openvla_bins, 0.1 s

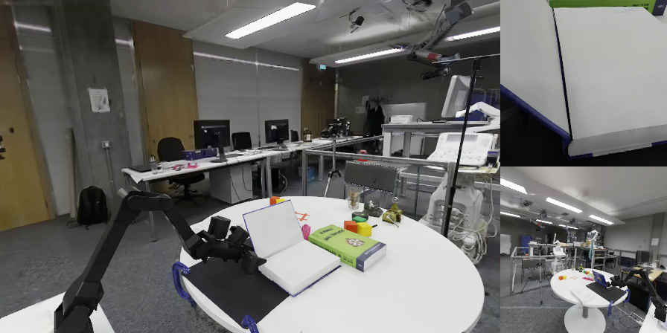R 26 317 875, 84 29 46, 44 14 -89, 86. Camera 564, -4 -98 -20

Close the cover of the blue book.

129 116 129 127 121 129 255
